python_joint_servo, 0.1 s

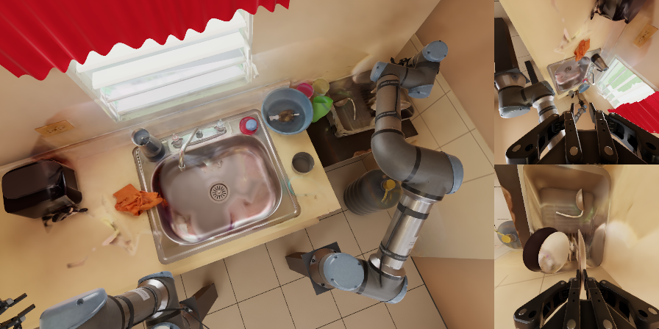R joints -125 -145 -48 -57 87 -123, 657 -959 285, 23 -23 -94, 97 -3 25, 10. L joints -1 -94 -83 -151 67 21, 245 571 586, 38 -79 -49, 86 9 51, 35. Camera 173 -26 1395, 28 -10 -95, -34 -94 0
right.servo_j([-2.188, -2.538, -0.843, -1.001, 1.518, -2.139])
right.gripper.move(0.010)
left.servo_j([-0.019, -1.640, -1.447, -2.631, 1.168, 0.371])
left.gripper.move(0.035)

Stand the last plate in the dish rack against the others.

right.servo_j([-2.202, -2.546, -0.951, -0.857, 1.539, -2.135])
right.gripper.move(0.000)
